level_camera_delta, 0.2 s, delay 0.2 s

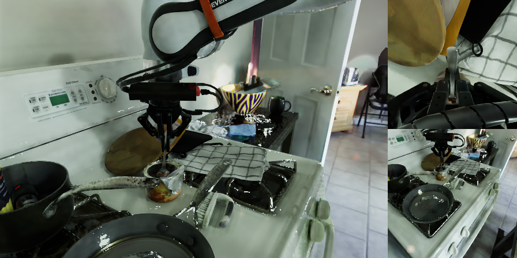R -70 283 607, 0 100 1, 100 0 -2, 9. Camera 373, 0 36 93, 100 0 0

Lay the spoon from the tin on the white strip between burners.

R499470525499500500492
